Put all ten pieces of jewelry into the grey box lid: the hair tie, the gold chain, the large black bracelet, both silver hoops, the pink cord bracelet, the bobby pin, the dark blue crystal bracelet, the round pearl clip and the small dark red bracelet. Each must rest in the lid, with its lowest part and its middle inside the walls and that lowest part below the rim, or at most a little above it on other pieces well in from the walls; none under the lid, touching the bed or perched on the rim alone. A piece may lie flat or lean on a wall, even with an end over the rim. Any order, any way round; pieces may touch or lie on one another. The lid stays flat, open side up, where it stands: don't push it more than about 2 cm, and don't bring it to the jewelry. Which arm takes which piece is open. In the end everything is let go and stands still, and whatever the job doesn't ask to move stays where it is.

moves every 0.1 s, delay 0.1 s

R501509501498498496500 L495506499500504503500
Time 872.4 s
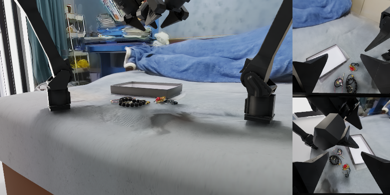C511 R508476446440562551565500576085 L504475466566564539549502413086

R503519501496496492500 L489512499501507506500
R506539503493491483500 L477526497501515513500
R508554503490486477500 L468537496502522518500
R510568505486483471500 L457550495502529524500
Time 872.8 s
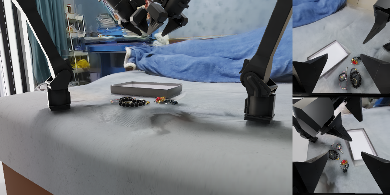C511 R510487446448575541558496581085 L498483466562572531536508407086

R511574505485482468500 L451556494503533528500
R511574504485482468484 L447560494503536530460
R511570504485482470484 L447562494502538531460
R507554503489486476500 L451559496502535530460
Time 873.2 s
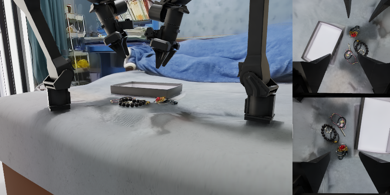C511 R516519447483598509530497595063 L476508463535593505477514404050

R505542502492489482506 L457555496502533528469
R501522501496494490500 L469544498502527522490
R500508501498498496500 L478536499502522518500
L490521500501513510500
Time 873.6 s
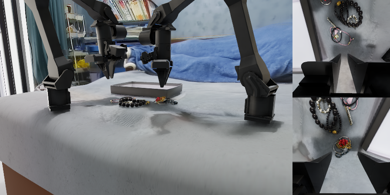C511 R517530448500600500520500598068 L463524462507600500441504419016

L496511499500507506500
L500503500
hold
hold
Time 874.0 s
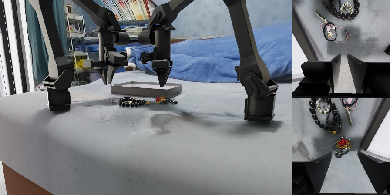C511 R517530448500600500520500598068 L461529462499600500434499425016

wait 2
R498506501
R497513501
R496523501
R495528501
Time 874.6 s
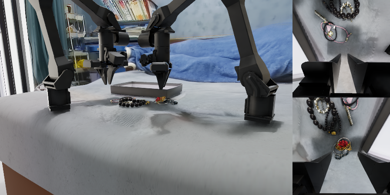C511 R516533448500600500520500598068 L461529462499600500434499425016

R497526500
R499521500
R500513500
R500507500
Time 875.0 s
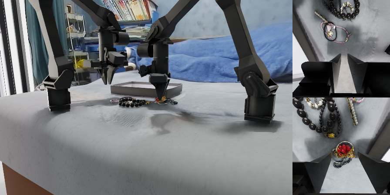C511 R515543448500600500520500598068 L461529462499600500434499425016

R500503500500499500479
R499501500500499500479
R500501500500500500460
R500500501500500500460
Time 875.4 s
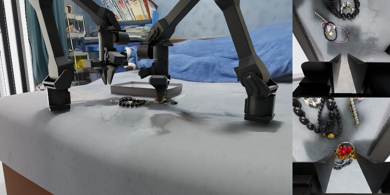C511 R515544448500600500520500598049 L461529462499600500434499425016

R501500500500500500460
R500500500500500500460
R501498499500500500460
R500496500
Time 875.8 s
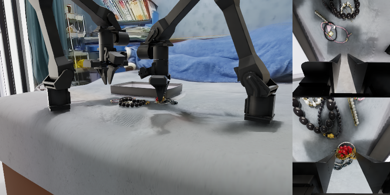C511 R515544448500600500520500598048 L461529462499600500434499425016

R500487500
R500478500
R500471500
R501468499
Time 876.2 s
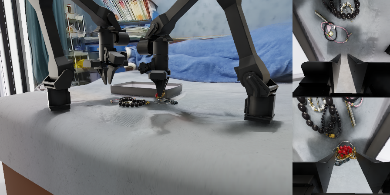C511 R515538448500600500520500598048 L461529462499600500434499425016

R500473500
R500479500
R500490500
R500496500
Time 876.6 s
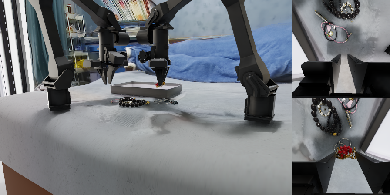C511 R515529448500600500520500598048 L461529462499600500434499425016

hold
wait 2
R501499510500503500490
R504499519501506501490
R508499538501512501490
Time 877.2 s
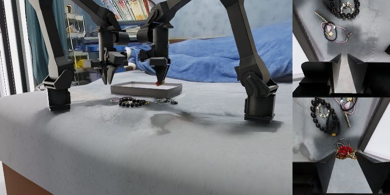C511 R516528451500600500522500598048 L461529462499600500434499425016

R510499552502516501490
R512506563502520502490
R512513565502521502490
R510523556502517502490
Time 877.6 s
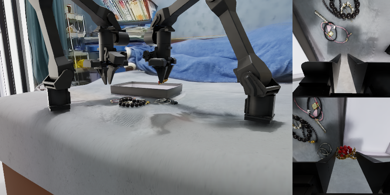C511 R520530472498600503544498590048 L461529462499600500434499425016

R509530547502514502490
R504525526501508501490
R502516512500504500490
R499506503500501500522
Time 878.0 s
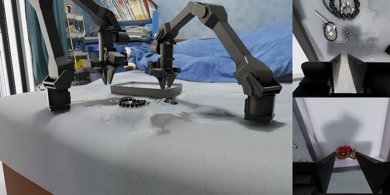C511 R523540487498600505558497581048 L461529462499600500434499425016

R499502501500500500522
R499494500500500500521
R500488499
R499481485500499500500
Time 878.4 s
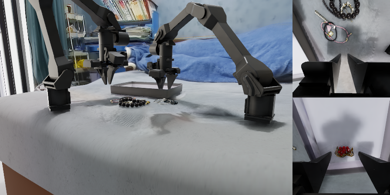C511 R523540487498600505559497581070 L461529462499600500434499425016

R498476471499498500500
R496479454498496499500
R496485443497496498500
R496494440497496499460
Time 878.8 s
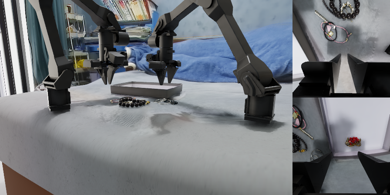C511 R522531474499600503555498583068 L461529462499600500434499425016

R495499444498496499460
R497501461499498499464
R498500476499499500486
R500499490500500500507
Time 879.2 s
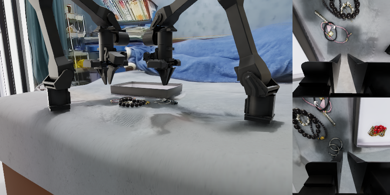C511 R520530454500600500552500586015 L461529462499600500434499425016

R500499497
hold
hold
hold
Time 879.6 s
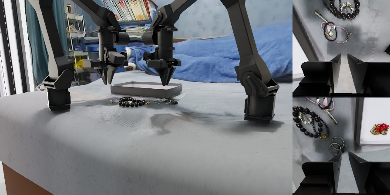C511 R520530453500600500551500586018 L461529462499600500434499425016

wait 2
R498506501
R495513503500499500500
R494522504500498500500
R494529504
R497529503
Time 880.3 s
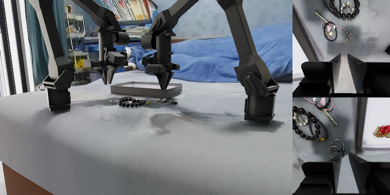C511 R518536454500600500551500586018 L461529462499600500434499425016

R499526501
R500519500
R500513500
R500507500
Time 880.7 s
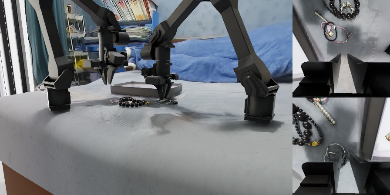C511 R518545454500600500550500586018 L461529462499600500434499425016

R500505500
R500504500
R500504500
R500503500
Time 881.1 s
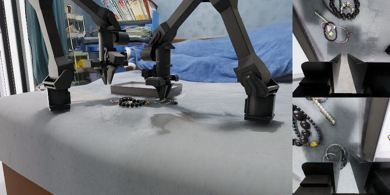C511 R518546454500600501550500586018 L461529462499600500434499425016

R500503499
R500503499
R500503499
R501503500
R501503500
R500503499
R500503499
R501503500
R501503500
R500503499
R500503499
R501503500
R501502500
hold
R500501499499499500482
R500500499499499500482
R500501500500500500494
R499497501
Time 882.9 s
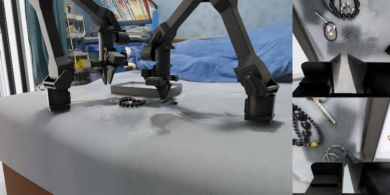C511 R518546454500600501550500587001 L461529462499600500434499425016

R500495500
R500494499
R500484500
R500475500
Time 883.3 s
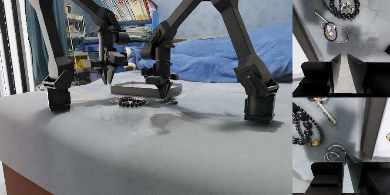C511 R518544454499600501550500587001 L461529462499600500434499425016

R500466500
R501462499
R501468500
R501477500
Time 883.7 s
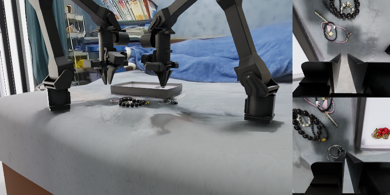C511 R518531454500600501550500587001 L461529462499600500434499425016

R500489500
R500496500
hold
hold
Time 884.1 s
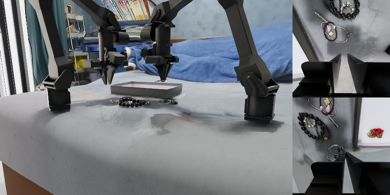C511 R518527454500600500550500587001 L461529462499600500434499425016

R502500510500503501499
R504499519501506501499
R509499540504513503499
R511499555506518504499
R514498568507522506499
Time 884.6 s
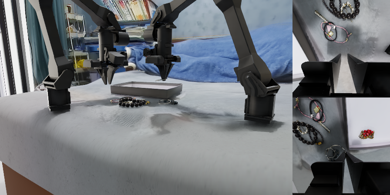C511 R520527465497600504560499580001 L461529462499600500434499425016

R515498573507524506499
R515511569506523506499
R513524564506521506499
R508534544504514504499
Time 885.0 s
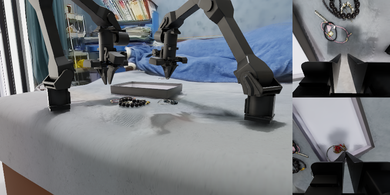C511 R526530493493599515583497556001 L461529462499600500434499425016

R505535529503509502499
R502525513501503501499
R501514504
R500504500500500500521
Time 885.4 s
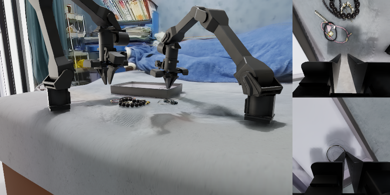C511 R528542503492598519588498547001 L461529462499600500434499425016

R500501500500500500521
R499493499500500500518
R499487499
R499478487500494499500
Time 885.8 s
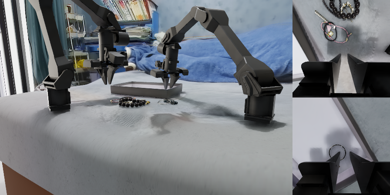C511 R528541503492598519588498547023 L461529462499600500434499425016

R499471476499487498500
R496474458498477496500
R495482446497471495500
R493493433497464494496
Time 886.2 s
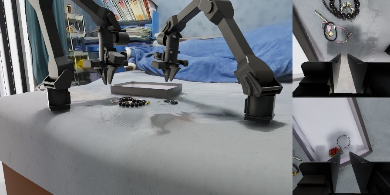C511 R527530491492598515576496565023 L461529462499600500434499425016

R493499426496460493500
R493503423496459493500
R494502424496459493500
R494501431497463494500
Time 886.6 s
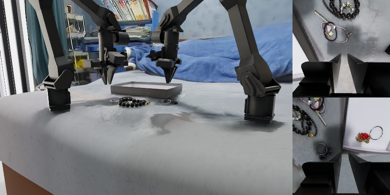C511 R524529462494600505530497595017 L461529462499600500434499425016

R495501439498467495500
R497501456498476496500
R498501469498483497500
R499500485499492498500
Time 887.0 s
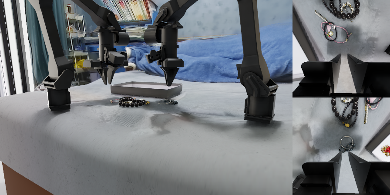C511 R522529440499600500489500599017 L461529462499600500434499425016

R500500495
hold
hold
hold
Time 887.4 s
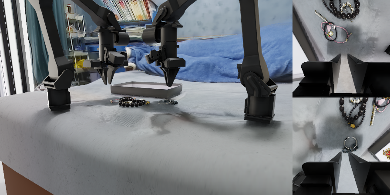C511 R522529438500600499484501599017 L461529462499600500434499425016

hold
R497506500
R494512500500501501500
R493521500
R493528500500502500500
R495529500
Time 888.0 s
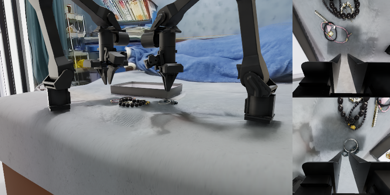C511 R520535438500600500485500599017 L461529462499600500434499425016

R498526500
R500519500
R500513500
R500507500
